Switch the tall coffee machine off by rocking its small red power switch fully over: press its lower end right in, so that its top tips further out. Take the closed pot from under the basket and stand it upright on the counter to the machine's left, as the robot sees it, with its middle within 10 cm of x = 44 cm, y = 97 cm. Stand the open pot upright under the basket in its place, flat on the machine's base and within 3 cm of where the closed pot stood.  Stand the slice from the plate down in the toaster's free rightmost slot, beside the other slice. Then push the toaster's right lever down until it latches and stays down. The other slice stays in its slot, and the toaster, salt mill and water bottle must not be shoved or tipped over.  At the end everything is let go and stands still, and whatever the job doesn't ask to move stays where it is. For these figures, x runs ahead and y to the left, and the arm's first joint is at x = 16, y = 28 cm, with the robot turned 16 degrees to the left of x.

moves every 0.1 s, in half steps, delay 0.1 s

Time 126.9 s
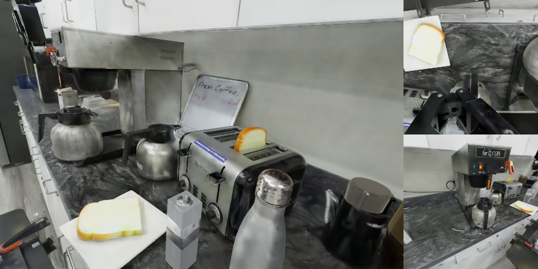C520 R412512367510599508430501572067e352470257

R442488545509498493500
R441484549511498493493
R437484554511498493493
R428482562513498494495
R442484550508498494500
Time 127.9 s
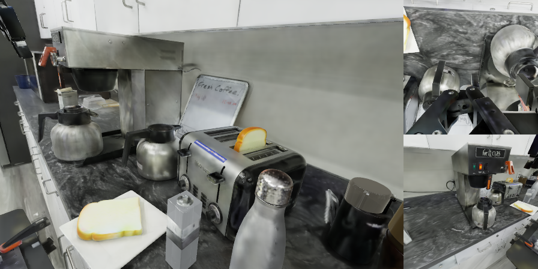C520 R391510384519597518427501569050e351470257

R439486566510496495492
R431484576513494494492
R445486559510496497500
R448486564510494495489
R449484573513494494489
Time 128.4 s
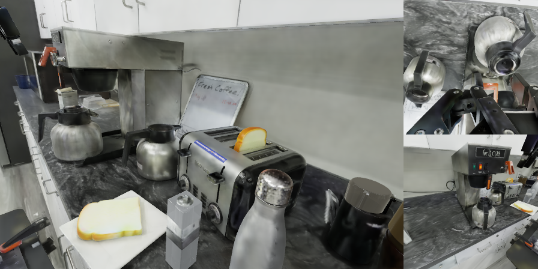C520 R380508395524594525425501566043e350468260

R446482583513492492489
R453482594519490488484
R466480603522490484486
R480482593520490486486
R491482588520490486483
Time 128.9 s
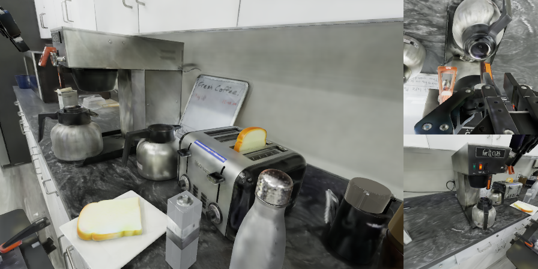C520 R371506409528589537421500561019e349466265

R496480583518490485487
R499480576518490485490
R500482568515490486500
R502486549510494489500
R503486541508494490495
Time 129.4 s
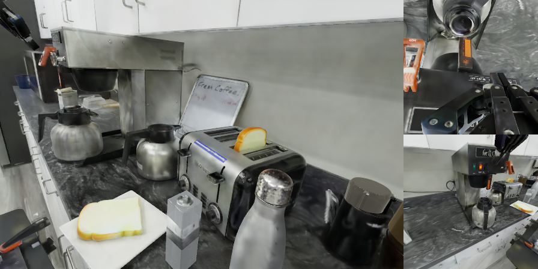C520 R369504421531582548417499556004e347465270

R504486537505494491495
R502486537505492491500
R503486535505492491500
R505488535505492493500
R505488534505494493500
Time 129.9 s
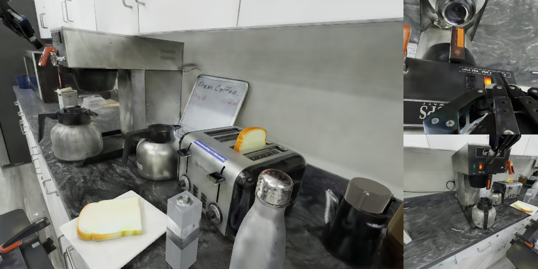C520 R369503426532579552416499554000e347464272

R505488534505494493500
R505488529505494493500
R503490522503496492500
R503490516502496494500
R504490514500498494500
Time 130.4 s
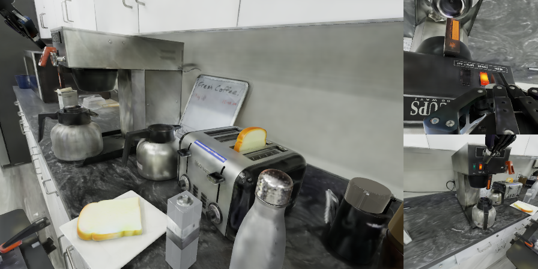C520 R369503429531578555414498552000e347463274

R504490514500498494500
R504492512500498494500
R502494511
R502496507
R501498504
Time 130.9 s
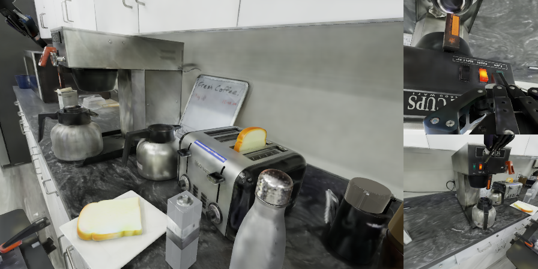C520 R370502430533577555414500551000e346463275

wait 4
R501506498
R501512498
R501516498
R501520498
R503524497
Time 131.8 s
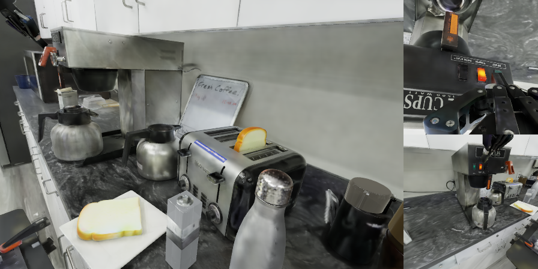C520 R369502431533577555414501551000e346463275

R504524495
R504524495
R504524495
R504522495
R504524495
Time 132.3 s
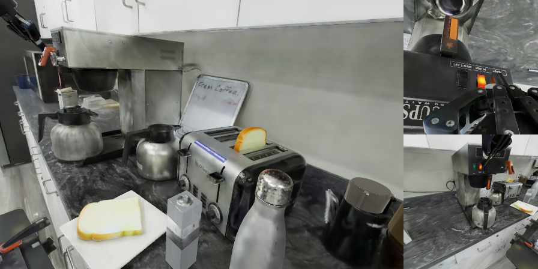C520 R369505431533577555413502550000e346463275

R504526495
R504524495
R507522498
R510520501
R509518503502504505500
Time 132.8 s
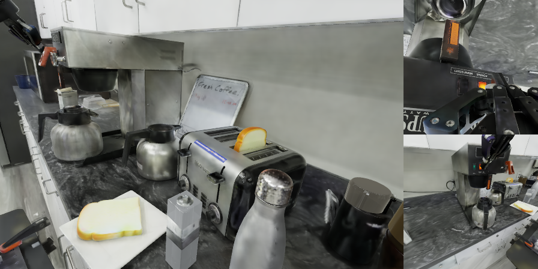C520 R370508431533577555413502550000e346463276

R511516504502504505500
R513512506
R513510506
R514508509
R514508509
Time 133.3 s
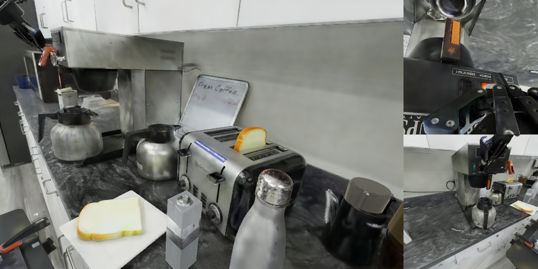C520 R372509433533577555413501550000e347462277

R512508508
R514506509
R515504512
R519502513
R523500514
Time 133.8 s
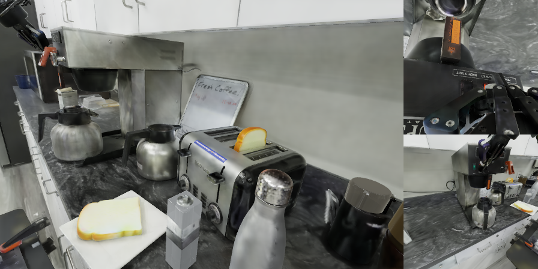C520 R373511434532577555414500550000e347461279

R524498517
R524496517
R529494519
R534494523
R536494525
R541494527
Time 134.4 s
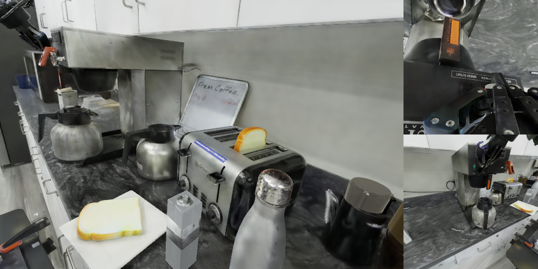C520 R373512435532578555414500550000e348460280

R500500500500500500500
R500500500
hold
hold
R481500481500500500519
R465500467500500500519
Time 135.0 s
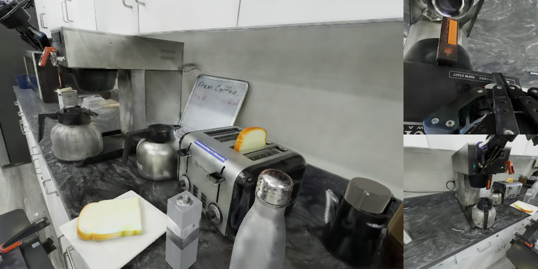C520 R373512435531578555413500550000e348460281

R454500454500500500517
R461500455500502500507
R466502450499506502521
R475504449499508502521
R480508453499510504518
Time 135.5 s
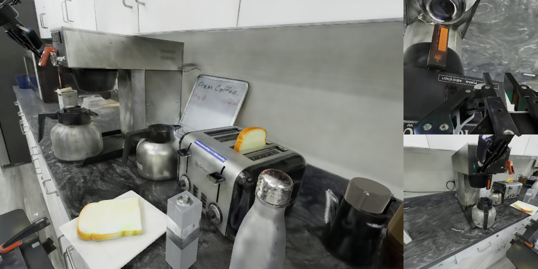C520 R366511432531577556412501547027e347462277

R482508455499514504521
R483510458499516504512
R484508461501520504511
R483506462501520504500
R485504465501520504500
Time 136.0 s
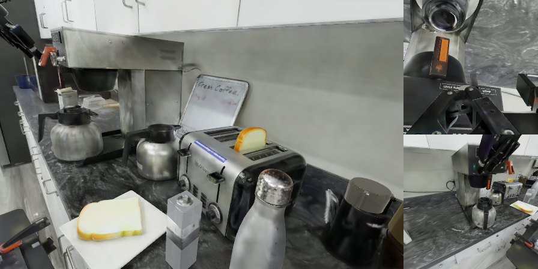C520 R363512428534577554415501552053e345464273

R484502467499520504500
R488500473499518504500
R495498479499514502500
R499498485499510502500
R501500485499510504500
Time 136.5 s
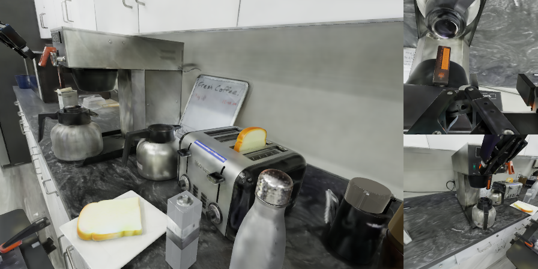C520 R361512426537577552418501557053e343467272

R501500485499508504500
R499500485499508504500
R498498487501506503500
R499498491
R500500494
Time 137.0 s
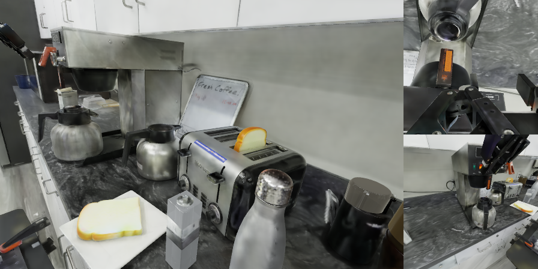C520 R361512424538578550420500560053e342468271

hold
R503502499
R504504501
R502504501
R502504501
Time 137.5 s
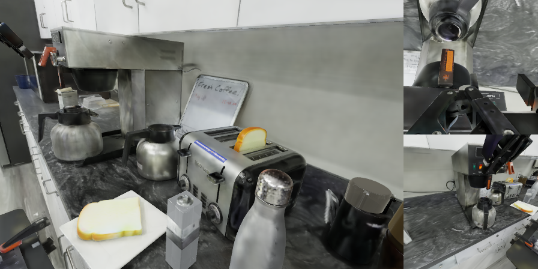C520 R361511424538577550420500561053e341469271

hold
hold
R499506502499500502500e503496503
R501520503496504501500e502492511
R505540504494512500500e502486524
R509566505490522499500e503478541
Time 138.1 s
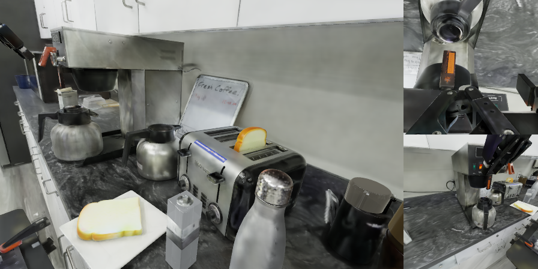C520 R361513423539578549421500562053e341469271

R515586505486530497500e507468558
R519600507484536497500e512460574
R517606506484538497500e519454585
R513604505486540497500e527448594
R505600504489542496500e535446599
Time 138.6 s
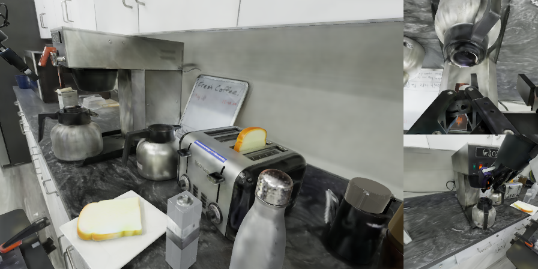C520 R364529422549579536434506575053e339467278

R497592501492542497500e545444601
R489582500499540497500e552444601
R482570502503536499500e560446595
R478556503506532500500e566448591
R473542505510530501500e570452586
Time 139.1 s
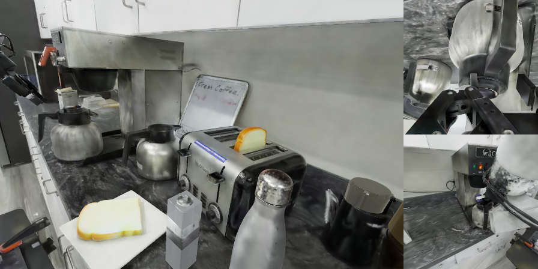C520 R367549420562576518460511591053e343461294

R470528508512526502500e570454577
R466516512514522503500e569460569
R468506512513516505500e567464557
R472496514513512505500e560468546
R476490513509508505500e552474533
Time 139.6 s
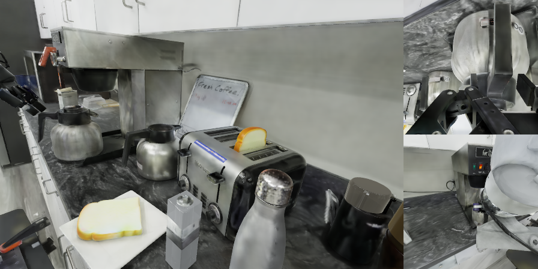C520 R364557420566574514475504597053e349456304

R482488511507504505500e542480525
R486486510
R489486509
R489486509
R489486509
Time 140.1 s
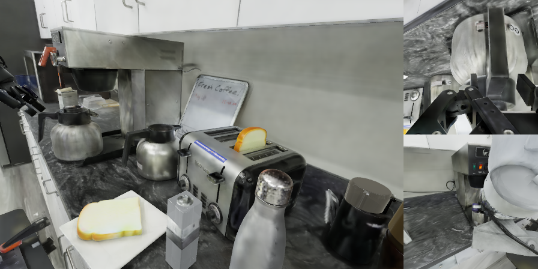C520 R363557420566574514478500598053e353454307

R489488507
R492492504
R497498501
hold
hold
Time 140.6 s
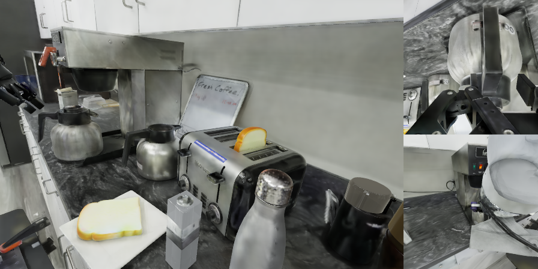C520 R362555421565575515478500597053e355453308

hold
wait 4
R510506501
R516512503
R530522506
R541532510
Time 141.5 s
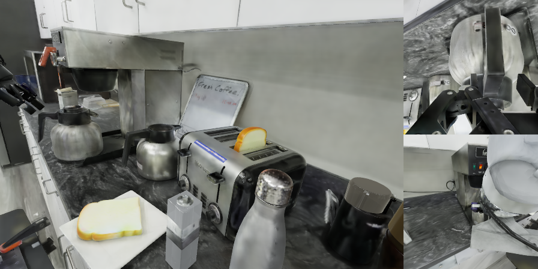C520 R363556421565575514478501598053e356453309

R545538516
R543538517
R536534517
R523522514
R516518514
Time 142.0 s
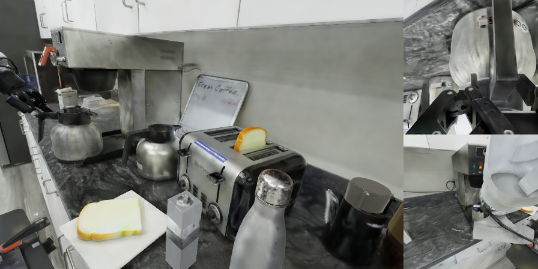C520 R370561421565575513479501598053e356453311

R512516515503496499500
R514518515
R516518516
R516518514
R516516514
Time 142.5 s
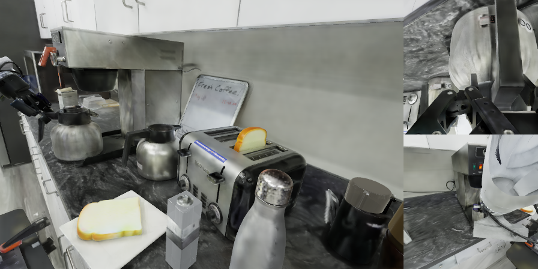C520 R373564422565575512480502598053e355454312

R512514515
R508510513
R504508514
R502506513
R502504513
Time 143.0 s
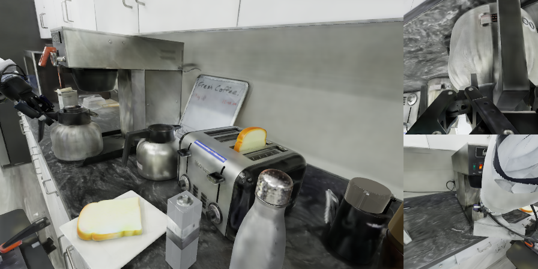C520 R375565422566574512480502598053e355454313

R502504513
R503504510
R502502505
hold
hold
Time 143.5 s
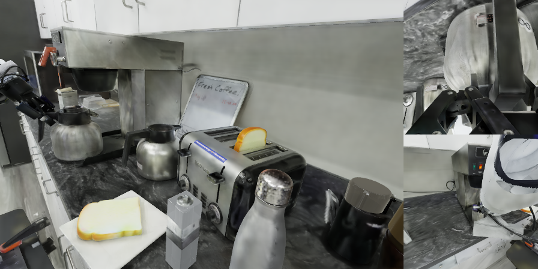C520 R375566423565574515478500598053e353455313

hold
hold
hold
R498500499500502500460
R498500499500502500460
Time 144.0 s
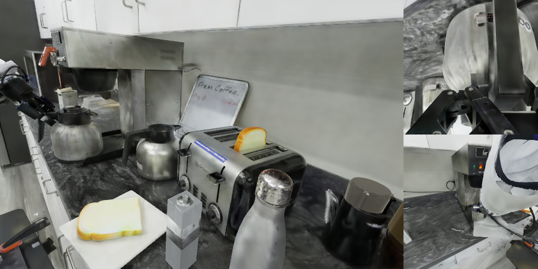C520 R375566423566574515477501597051e353455312

R498500499500502500460
R498500499500502500461
R498500499500502500471
R500500500500502500475
R500500500500502500475
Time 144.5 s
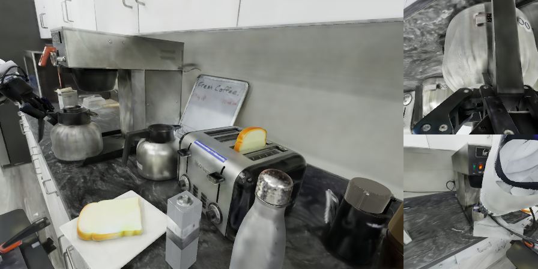C520 R375566424566574515477500597025e353455312

R500500500500502500475
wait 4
R501484498501500496490
R501468498502500494490
R501452498503500491490
R501438498502500488490
R500442500502500488490
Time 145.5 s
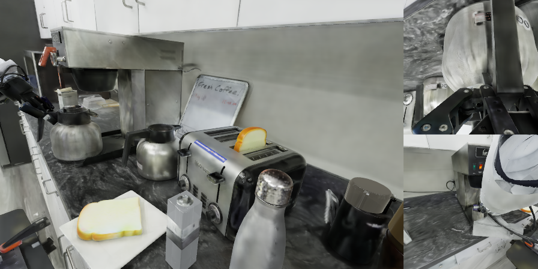C520 R375565423566574515478500598025e353455312

R501450503501500490490
R504456506503500491490
R507458509503500492490
R508458507503500492490
R508460507503500492490
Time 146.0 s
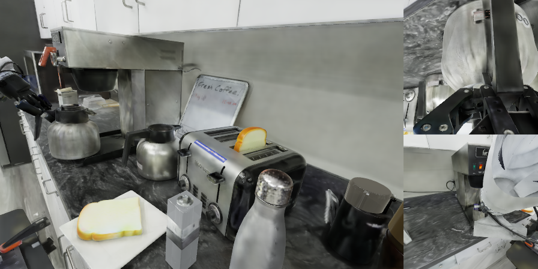C520 R374563422567573514479501598024e353455310

R504466508503498492490
R502476507502498494490
R504486506
R506496502
R504500501
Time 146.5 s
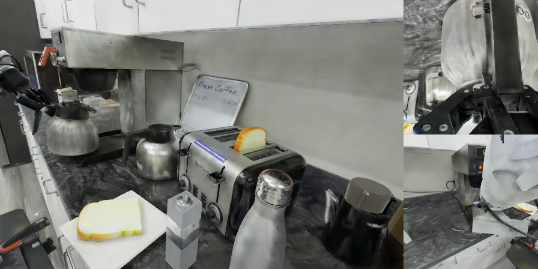C520 R374558423569571515478500598024e353454309

hold
R501504498
R501504498
R489500496
R475494491500502500490
R450484491500504500490
R427474491
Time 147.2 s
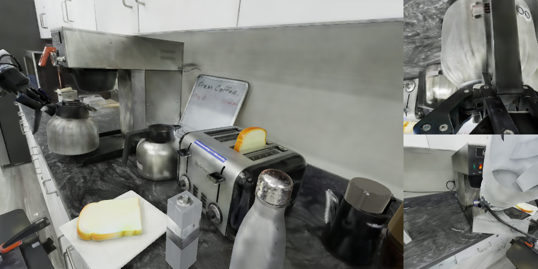C520 R374557423570570515478500598024e353454309

R416472505
R416472517501500504490
R429478539501492503490
R444482559499486502490
R460488579498480499490
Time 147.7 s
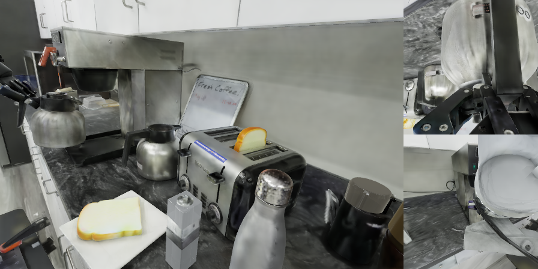C520 R360552425569570518476499597024e351455309

R469494595498474499490
R477498591500474500490
R478504598500472500490
R479506603500468500490
R478506598502470501490
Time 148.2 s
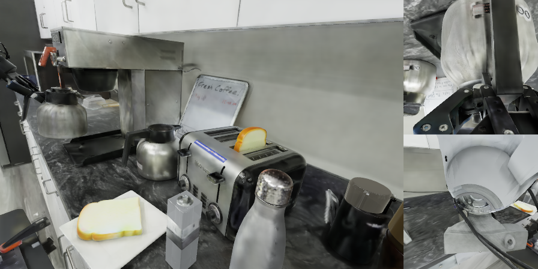C520 R356550438566570526462501593024e348458314

R479506603502468501490
R477508608502466501490
R477508596502470501490
R478514594504470501490
R477520591504470501490
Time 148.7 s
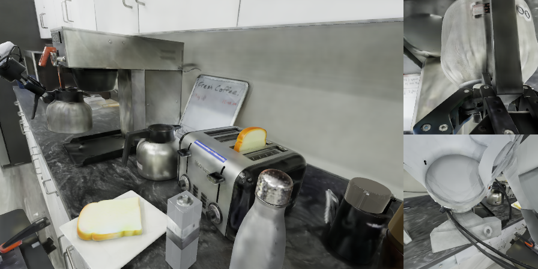C520 R354552453561570537446502584024e345462320

R477532585504472501490
R478536575504476501490
R483530562503480503490
R483528549505486504490
R484524541504488506490
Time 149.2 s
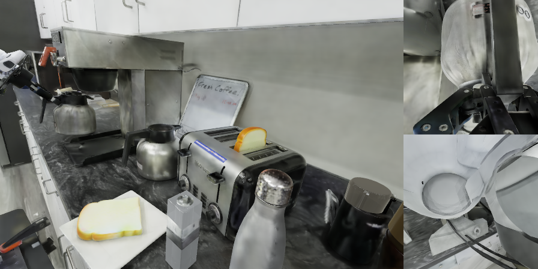C520 R352558462556570544436504577024e341466326

R483520536504490506490
R484516535504492508490
R485512531506494508490
R486510529506494508490
R486512529506496508490
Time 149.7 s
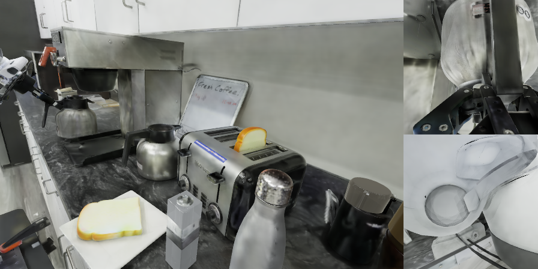C520 R352563464556569546433505574024e339469328

R486514527505496510490
R487510525505496510490
R487506525505498510490
R488506523505498510490
R486504521504498512490
